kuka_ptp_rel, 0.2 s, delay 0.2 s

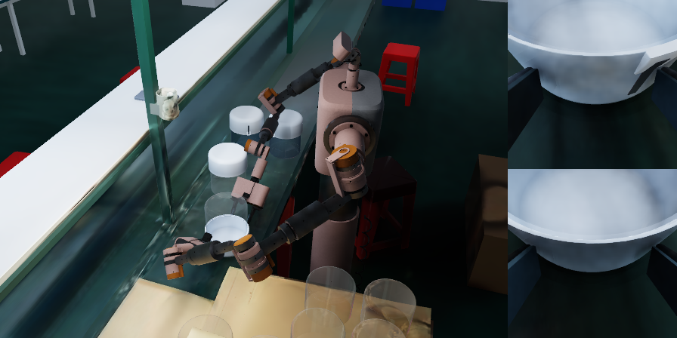R joints -41 84 4 -88 35 44 20, 383 96 61, 27 65 -70, 92 -38 0, 71. L joints 20 54 22 -55 26 -71 -58, 453 267 58, -30 -75 -59, -93 37 0, 71. Camera 108 1615 1360, 12 -82 -56, -99 -14 0

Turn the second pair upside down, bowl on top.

R: PTP_REL {A1 1.12, A2 0.05, A3 0.39, A4 -0.89, A5 1.42, A6 1.57, A7 0.15}
R: GRIP(66.0)
L: PTP_REL {A1 -1.07, A2 -0.70, A3 -0.20, A4 -1.50, A5 0.45, A6 0.00, A7 -1.21}
L: GRIP(65.8)
